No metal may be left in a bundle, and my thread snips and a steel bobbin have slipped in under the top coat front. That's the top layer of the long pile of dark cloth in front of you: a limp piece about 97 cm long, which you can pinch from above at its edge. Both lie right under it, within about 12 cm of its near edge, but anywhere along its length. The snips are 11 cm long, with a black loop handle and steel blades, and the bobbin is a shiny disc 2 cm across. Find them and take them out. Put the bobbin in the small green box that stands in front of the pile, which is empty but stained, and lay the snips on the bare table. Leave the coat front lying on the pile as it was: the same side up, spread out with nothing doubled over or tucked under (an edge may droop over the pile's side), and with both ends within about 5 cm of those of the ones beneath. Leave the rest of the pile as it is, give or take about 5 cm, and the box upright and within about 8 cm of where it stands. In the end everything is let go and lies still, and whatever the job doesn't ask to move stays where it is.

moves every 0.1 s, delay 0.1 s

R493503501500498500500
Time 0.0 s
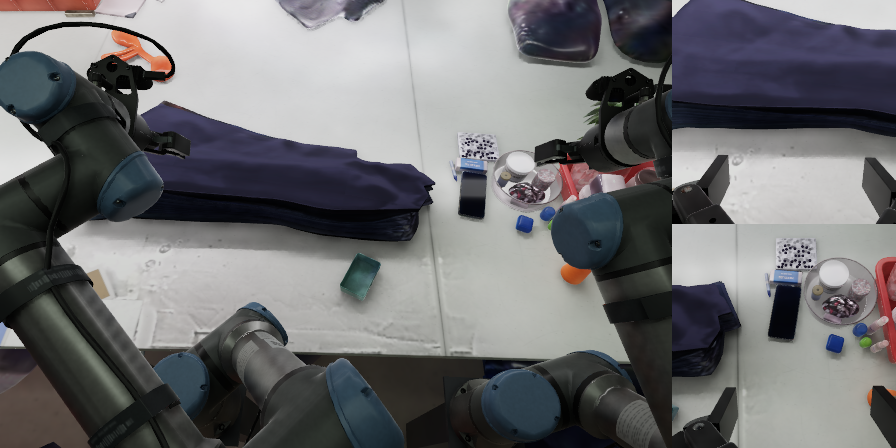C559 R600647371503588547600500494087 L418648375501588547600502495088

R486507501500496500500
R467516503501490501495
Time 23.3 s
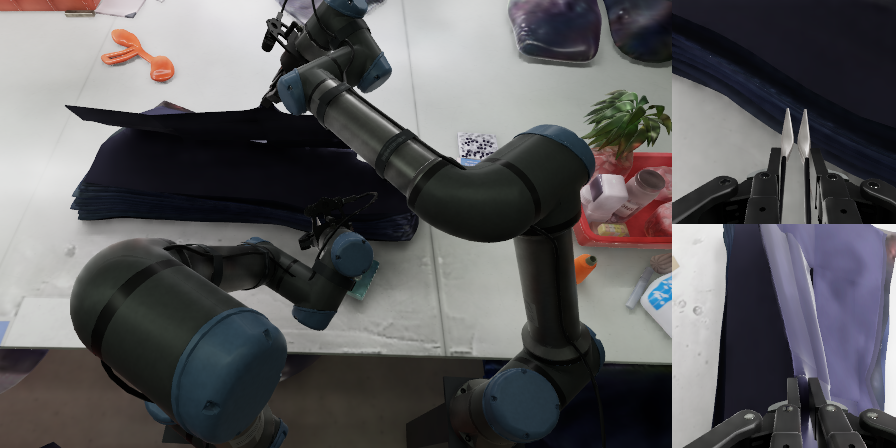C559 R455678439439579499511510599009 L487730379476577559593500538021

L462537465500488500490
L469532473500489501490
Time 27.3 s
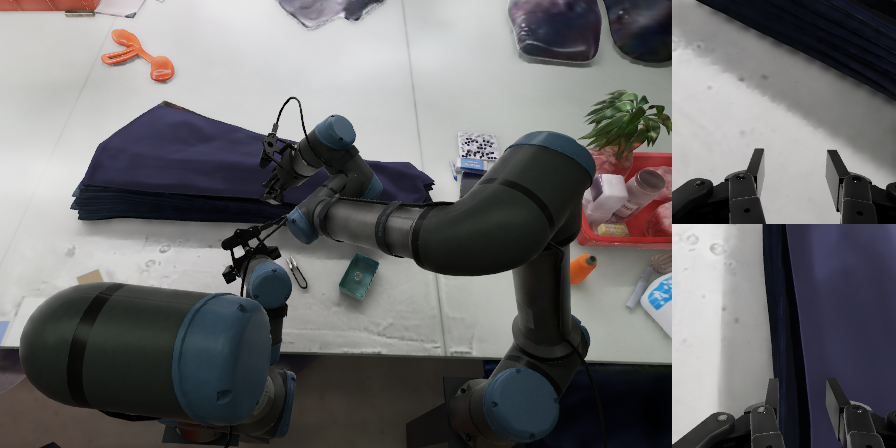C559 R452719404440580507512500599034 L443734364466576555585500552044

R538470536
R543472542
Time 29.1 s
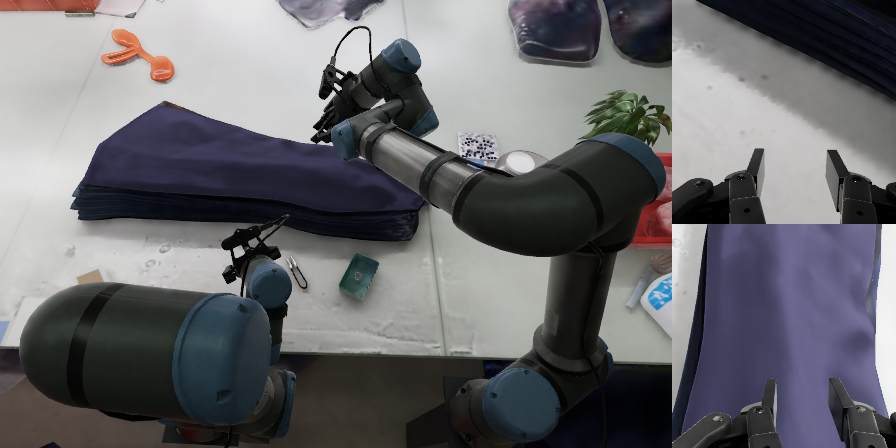C559 R484699434440580507512500599037 L443734364466576555585500552044

hold
hold
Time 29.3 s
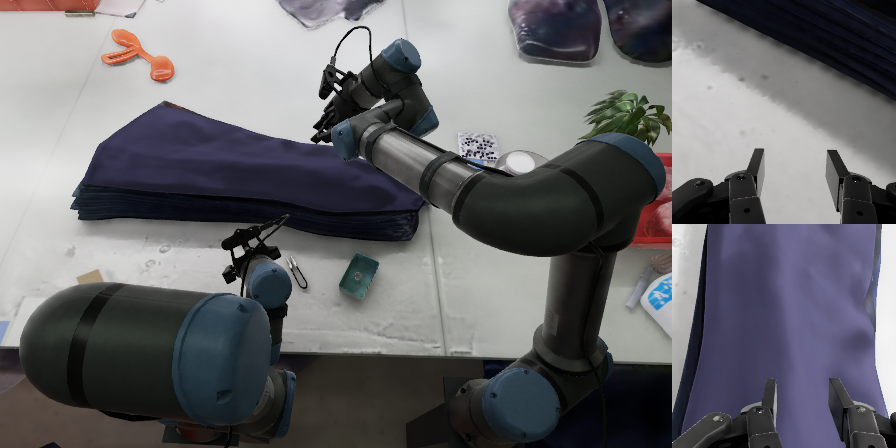C559 R484699434440580507512500599037 L443734364466576555585500552044

hold
hold
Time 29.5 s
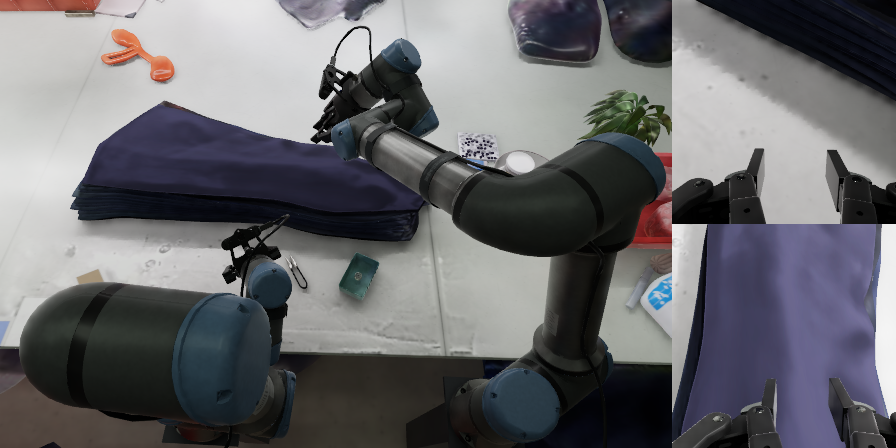C559 R484699434440580507512500599037 L443734364466576555585500552044

done
